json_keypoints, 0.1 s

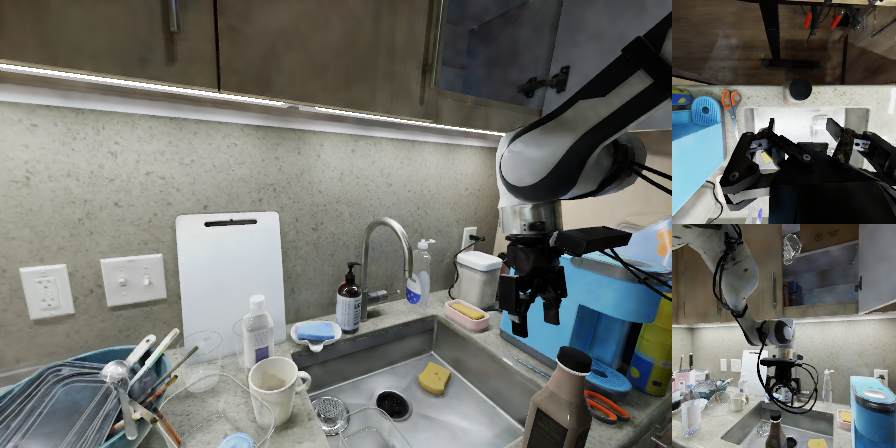R 495 -68 223, -23 -1 -97, -1 100 -1, 88. Camera 266 429 488, 89 -41 -21, -41 -91 4
{"arm": {"points": [522.7, -66.0, 340.1, 495.3, -121.8, 224.0, 494.2, -13.4, 222.8]}}

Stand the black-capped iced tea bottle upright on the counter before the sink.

{"arm": {"points": [523.9, -66.0, 340.8, 496.5, -121.8, 224.7, 495.5, -13.4, 223.5]}}
